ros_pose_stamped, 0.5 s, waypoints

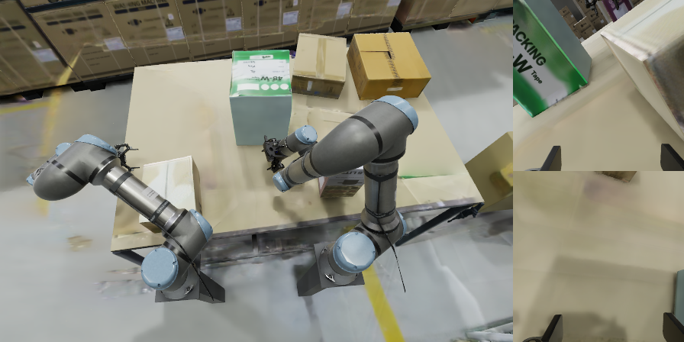R 485 -72 166, 19 49 -85, 93 19 32, 88. L 588 555 113, 13 -95 -27, -84 4 -55, 88. Camera -160 -6 1236, 48 -2 -87, -8 -100 -3
right_pose: {position: {x: 0.4853, y: -0.0724, z: 0.1657}, orientation: {x: -0.581, y: -0.766, z: -0.264, w: 0.074}}
right_gripper: {position: 0.0876}
left_pose: {position: {x: 0.5885, y: 0.5555, z: 0.1127}, orientation: {x: 0.419, y: -0.679, z: 0.552, w: 0.242}}
left_gripper: {position: 0.0876}

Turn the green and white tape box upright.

right_pose: {position: {x: 0.5876, y: -0.2522, z: 0.2159}, orientation: {x: -0.595, y: -0.760, z: -0.257, w: 0.060}}
left_pose: {position: {x: 0.7116, y: 0.4230, z: 0.1435}, orientation: {x: 0.393, y: -0.719, z: 0.546, w: 0.176}}
